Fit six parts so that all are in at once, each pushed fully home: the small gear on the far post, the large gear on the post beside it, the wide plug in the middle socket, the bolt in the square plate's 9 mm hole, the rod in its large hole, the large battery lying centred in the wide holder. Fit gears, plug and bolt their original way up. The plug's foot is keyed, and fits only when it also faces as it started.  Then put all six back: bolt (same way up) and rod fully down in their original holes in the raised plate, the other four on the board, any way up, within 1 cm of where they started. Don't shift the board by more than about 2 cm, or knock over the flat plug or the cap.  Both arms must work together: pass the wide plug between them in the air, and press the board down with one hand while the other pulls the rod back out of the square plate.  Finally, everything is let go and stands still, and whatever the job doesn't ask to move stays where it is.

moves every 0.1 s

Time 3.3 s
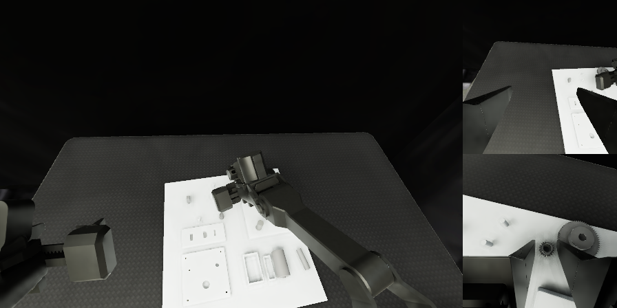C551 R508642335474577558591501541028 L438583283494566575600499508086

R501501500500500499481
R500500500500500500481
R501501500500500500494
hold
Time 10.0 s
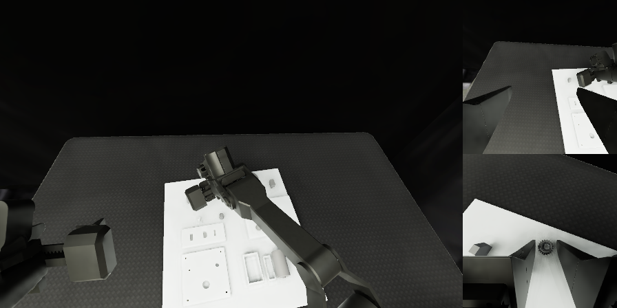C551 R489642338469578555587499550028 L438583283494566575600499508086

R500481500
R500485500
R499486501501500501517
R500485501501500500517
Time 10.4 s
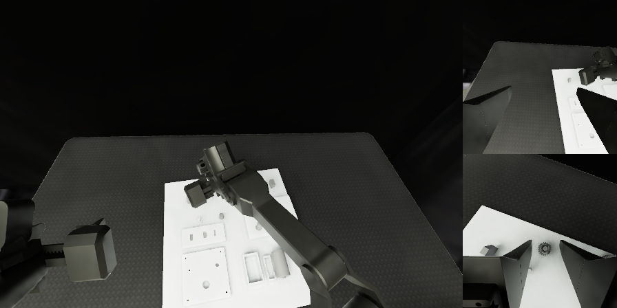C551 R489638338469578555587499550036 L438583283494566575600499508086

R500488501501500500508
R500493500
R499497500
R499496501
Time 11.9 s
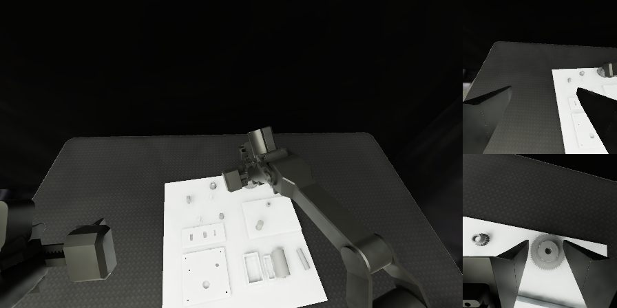C551 R518636344482582554594500533045 L438583283494566575600499508086

R512502500
R494501497
hold
hold
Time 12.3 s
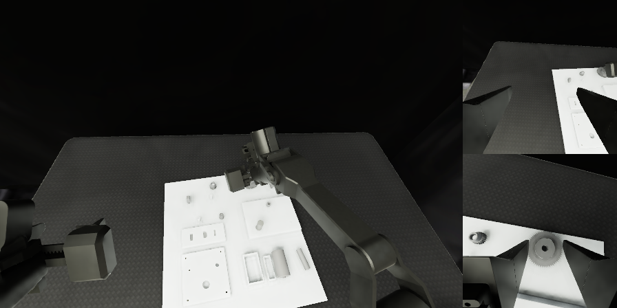C551 R518637344481583553594500533045 L438583283494566575600499508086

hold
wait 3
R500505501
R500510501
R500513500
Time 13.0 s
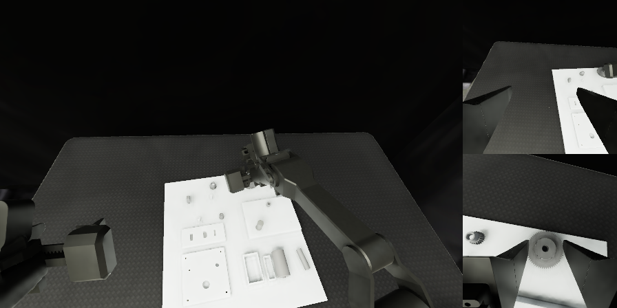C551 R518639344481582553594500533045 L438583283494566575600499508086

R500513500
R500511500
R500510500
R500505500
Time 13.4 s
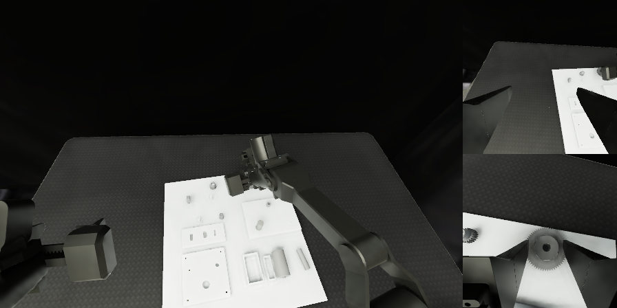C551 R518643344481583553594500533045 L438583283494566575600499508086

hold
R500500500500500500481
R500500500500500500481
R500500500500500500494
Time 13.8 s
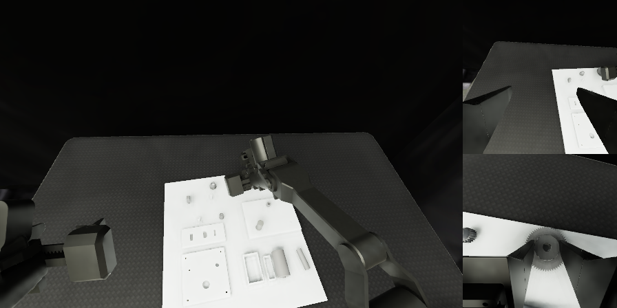C551 R518643344481583553594500533031 L438583283494566575600499508086

hold
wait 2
R500497500500500500506
R500493500
R500488500
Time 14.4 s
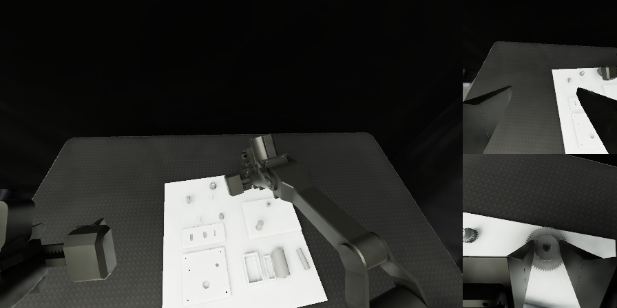C551 R518642344481583553594500533031 L438583283494566575600499508086

R500485499
R500484499
R500484499
R500490500
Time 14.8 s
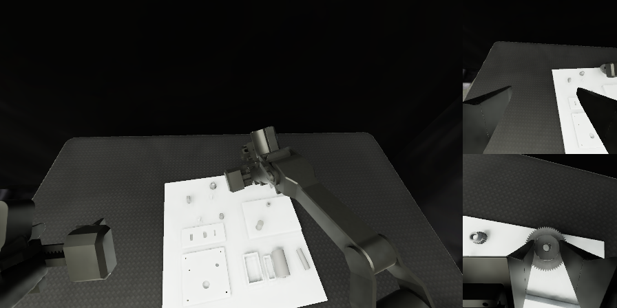C551 R518636343481583553594500533031 L438583283494566575600499508086

R500495500
hold
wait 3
R480500492500496499500
R437501471500487499500
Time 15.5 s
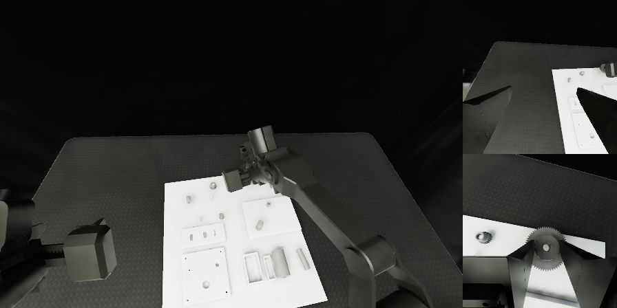C551 R513635341480583552593500536031 L438583283494566575600499508086

R403500450500479499500
R416502451499481500500
R463500476500492500500
R495500496
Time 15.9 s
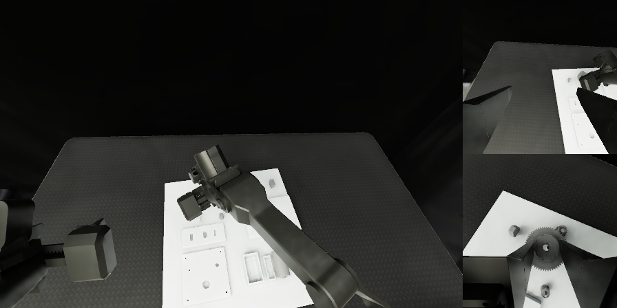C551 R487636327470583547584500554031 L438583283494566575600499508086

R503500502
hold
hold
hold
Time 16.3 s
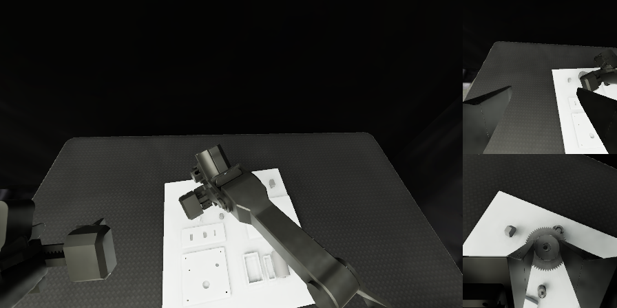C551 R487636327471583548585499553031 L438583283494566575600499508086

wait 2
R500503500
R499506500
R500508500
R500508500
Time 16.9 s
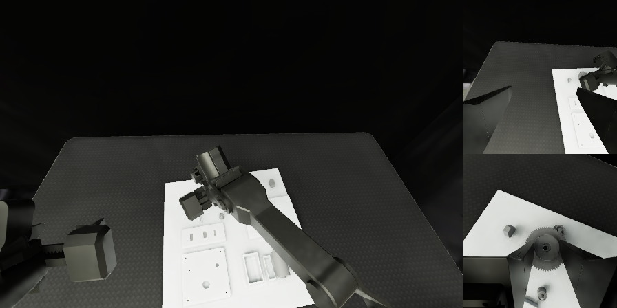C551 R487637328471583548585499553031 L438583283494566575600499508086

R501507500
R500505500
R500505499
R500506500
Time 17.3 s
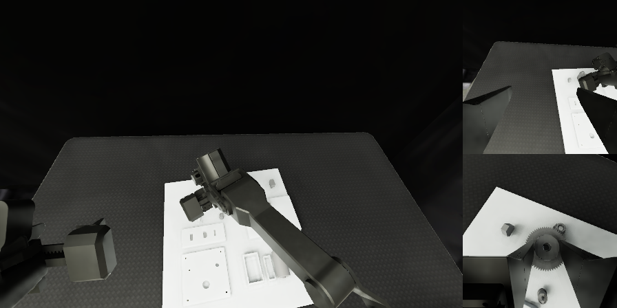C551 R487639328471583548585499553031 L438583283494566575600499508086

R500506500
R500505500
R501506500
R500506500
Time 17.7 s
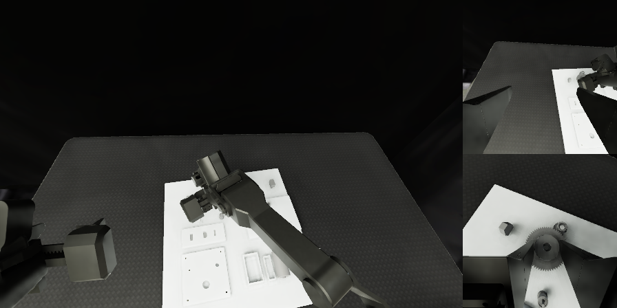C551 R487641328471583548585499553031 L438583283494566575600499508086

R500507499
R500506500
R500507500
R500505501
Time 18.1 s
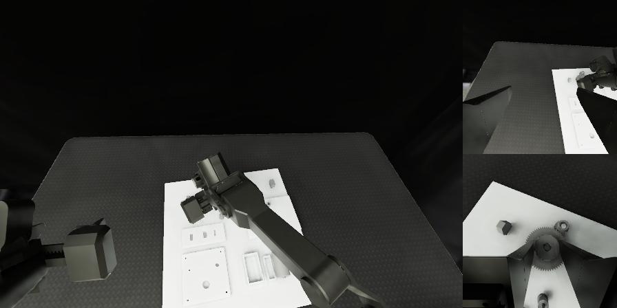C551 R487642328471583548585499553031 L438583283494566575600499508086

R501503500
R501502500
R500502499
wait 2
R501500500500500500514
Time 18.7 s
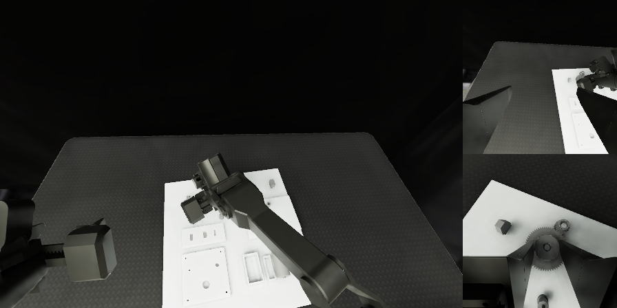C551 R487643328471583548585499553033 L438583283494566575600499508086

R501499500499500500514
R500499500500500500509
hold
R500494500
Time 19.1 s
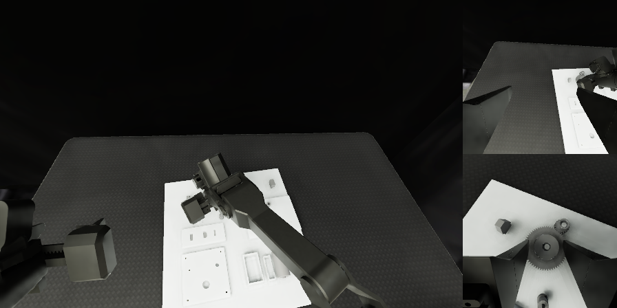C551 R487643328471583547585499553045 L438583283494566575600499508086

R500487500
R500482500
R500488500
R500489500500500500480
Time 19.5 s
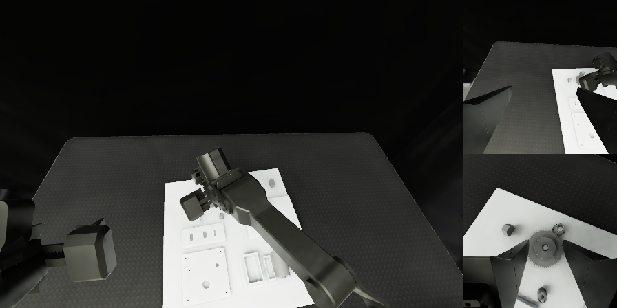C551 R487638328471583548585499553045 L438583283494566575600499508086

R500488500500500500480
R500492500500500500493
R500497500500500500509
hold
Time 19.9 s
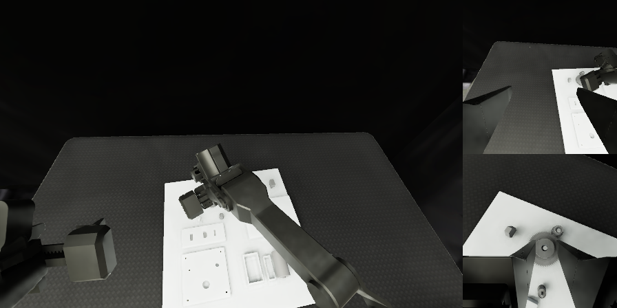C551 R487635328471583547585499553027 L438583283494566575600499508086

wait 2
R513500506499503500500
R549502519496511498500
R591502531493521497500
R614502530491527497500
